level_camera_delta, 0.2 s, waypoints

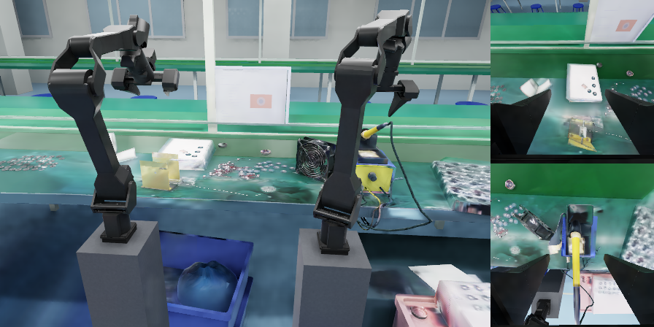R 361 224 930, 1 95 31, 100 0 -5, 86. L -281 189 1033, 4 67 74, 100 1 -6, 86. Camera 462, 0 38 93, 100 0 0

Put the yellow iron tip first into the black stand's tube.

done
